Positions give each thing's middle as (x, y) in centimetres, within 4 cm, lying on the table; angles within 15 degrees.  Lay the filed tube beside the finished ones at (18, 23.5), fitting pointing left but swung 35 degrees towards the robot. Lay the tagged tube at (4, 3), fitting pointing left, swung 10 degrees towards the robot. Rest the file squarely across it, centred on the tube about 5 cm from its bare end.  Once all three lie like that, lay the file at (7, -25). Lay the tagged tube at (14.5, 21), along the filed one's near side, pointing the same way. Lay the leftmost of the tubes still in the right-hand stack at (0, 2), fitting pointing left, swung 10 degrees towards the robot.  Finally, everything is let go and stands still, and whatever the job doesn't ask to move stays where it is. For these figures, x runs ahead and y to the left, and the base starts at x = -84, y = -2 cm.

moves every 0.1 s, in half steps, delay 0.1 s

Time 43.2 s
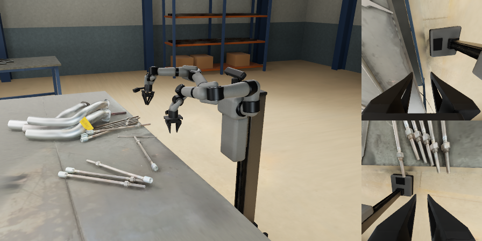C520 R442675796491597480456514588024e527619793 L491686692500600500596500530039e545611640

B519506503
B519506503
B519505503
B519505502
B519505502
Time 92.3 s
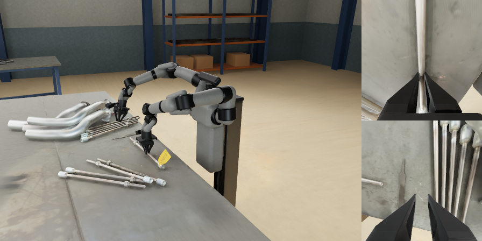C520 R399684736477595479432499573026e490603746 L455702654500600501587500549012e506613609

R435518514484490514500 L504488497
R462532501493496505500e467528499 L502470496
R484526479e478518500 L503446499
R495514484 L497428496
R500508496 L494448495
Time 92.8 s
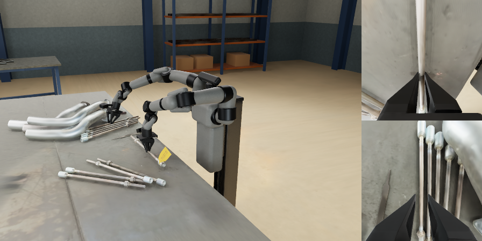C520 R387689739470590469428500569026e483610745 L456697655501600501588499548012e507610610

R496502494 L496476494
R498500495 L500492496
R498498495 L500494496
R496496494 L500494496
R496496494 L500492496
R497496492 L500494496
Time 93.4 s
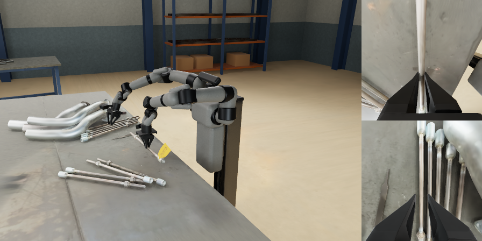C520 R387690739470590469428500569026e483610745 L455693655500600501588500548012e509607610

R496494494 L499494497
R497494496 L500494500
R498496495 L500496500
R499496497 L497496501
R499496497 L497496501
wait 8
L497498479500494500490
L493498456500488500490
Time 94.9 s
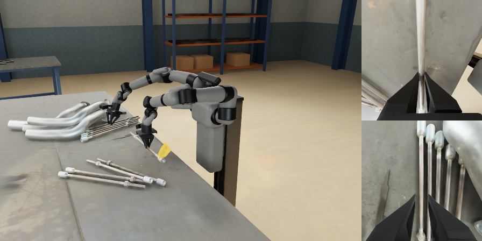C520 R387690739469590469428499569026e483610745 L455693654500600501587500549012e510606609

L487498413498474499490
L484502385499466497490
R500504496 L483504364499460497490
R497510492501498498500 L487506364502458496490
R499516488 L486508370501460498490
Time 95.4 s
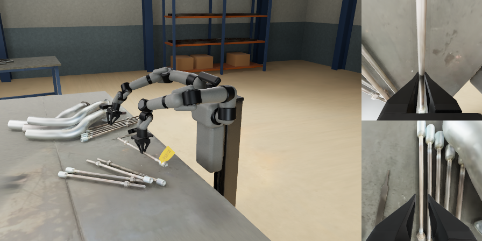C520 R387690739469590469428499569026e483610745 L451691632500600500574500568012e514606602

R498518490 L487514377501464498490
R497516496 L495536421499478497490
R495516497 L500556460499488497490
R495514497 L504556491
R493510501 L502542505
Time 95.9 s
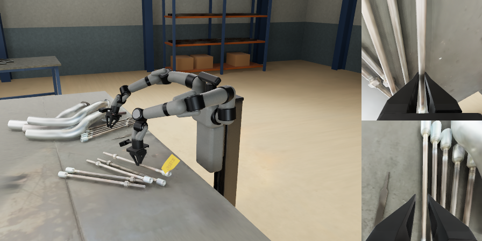C520 R386694735471590468427500568026e481612744 L448698610501600499557500582012e516611596

R495504506 L503524504
R496502507 L501514503
R497500505 L504510502
R497500505 L503508504
R497498505 L503508504
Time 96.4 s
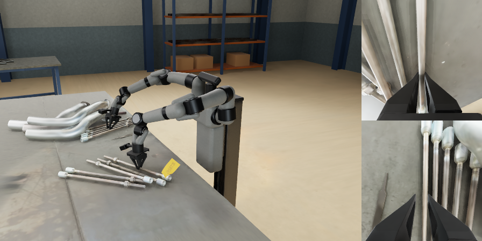C520 R386696734471590468427500568026e480612743 L448701610501600499557501582012e515613596

R498498508 L504508502
R498496508 L504508502
R498498508 L502504501
R498498508
R500498504
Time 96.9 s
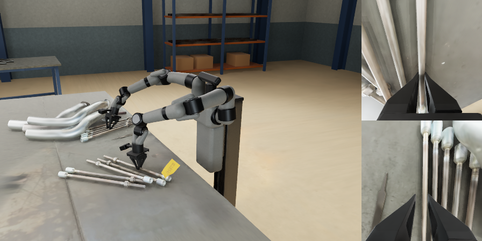C520 R385696735471590469427500568026e479613743 L448702611500600499557500582012e515614595

hold
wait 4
R497506501 L502498501500500500518
R497514501498500499500 L502498501500500500518
R496522500 L502498501500500500516
R494524495 L498494499
